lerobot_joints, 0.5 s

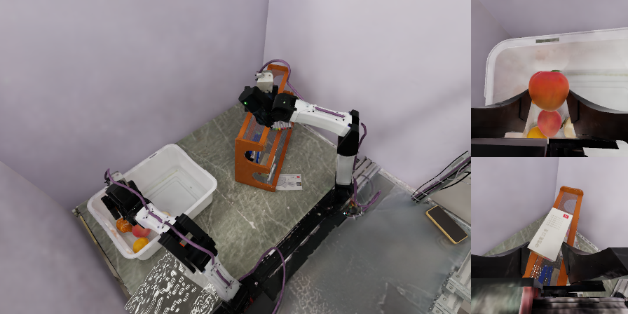R joints 32 105 113 -50 69 38, 434 -210 348, 72 -65 -25, -66 -75 4, 68. L joints 10 117 85 -4 2 11, 548 412 116, 81 11 -58, 5 -99 -12, 71. Camera -76 389 1049, 43 -39 -81, -68 -74 0
{"right_j1.pos": 32.1, "right_j2.pos": 105.1, "right_j3.pos": 112.7, "right_j4.pos": -50.1, "right_j5.pos": 68.8, "right_j6.pos": 37.9, "right_grip.pos": 75, "left_j1.pos": 10.4, "left_j2.pos": 117.1, "left_j3.pos": 85.4, "left_j4.pos": -4.1, "left_j5.pos": 2.5, "left_j6.pos": 11.2, "left_grip.pos": 78}

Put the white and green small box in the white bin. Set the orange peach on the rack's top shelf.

{"right_j1.pos": 38.7, "right_j2.pos": 115.1, "right_j3.pos": 124.0, "right_j4.pos": -39.3, "right_j5.pos": 51.7, "right_j6.pos": 22.4, "right_grip.pos": 68, "left_j1.pos": 13.7, "left_j2.pos": 107.5, "left_j3.pos": 91.7, "left_j4.pos": -17.7, "left_j5.pos": 13.9, "left_j6.pos": 11.1, "left_grip.pos": 70}
